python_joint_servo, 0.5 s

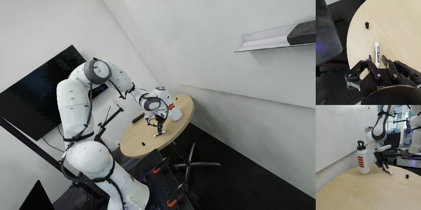R joints 31 31 10 -126 39 137 36, 292 387 26, -48 26 -84, 48 87 -1, 44. Camera 269 -598 598, 12 92 -37, 77 -32 -55
arm.servo_j([0.549, 0.546, 0.179, -2.199, 0.686, 2.389, 0.632])
arm.gripper.move(0.044)

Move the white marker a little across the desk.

arm.servo_j([0.549, 0.573, 0.181, -2.176, 0.687, 2.392, 0.624])
